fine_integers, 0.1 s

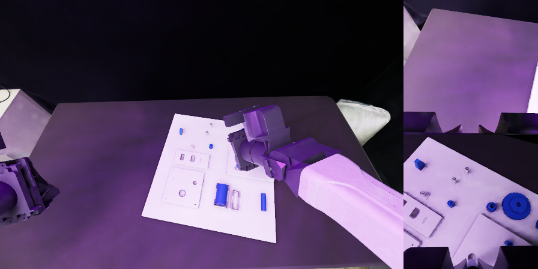R 400 -132 81, 55 16 -82, 29 -96 0, 14. L 319 313 182, 65 9 -75, 14 -99 0, 24. Camera 210 -1 554, 52 -5 -85, -9 -100 0
40003,-13239,8067,-28847,-4281,-9169,1352,31867,31325,18172,-28879,-2038,-10907,2365

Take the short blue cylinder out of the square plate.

39844,-13396,6471,-29017,-4297,-8643,0,31857,31326,18143,-28894,-2048,-10886,2451
